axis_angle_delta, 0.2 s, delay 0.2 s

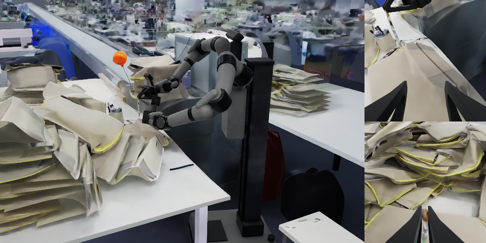R 480 -190 239, 77 61 -18, 61 -79 -6, 7. L 412 21 192, -1 -97 -25, -98 6 -19, 44. Camera 443 1799 812, -10 -93 -34, -99 10 0

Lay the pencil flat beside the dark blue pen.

right position: -1.6 2.6 -0.2; rotation: 0.11 -0.34 0.93 4.6; gripper: 0.0
left position: 0.7 -1.3 0.0; rotation: -0.63 0.49 0.61 5.1; gripper: 4.4
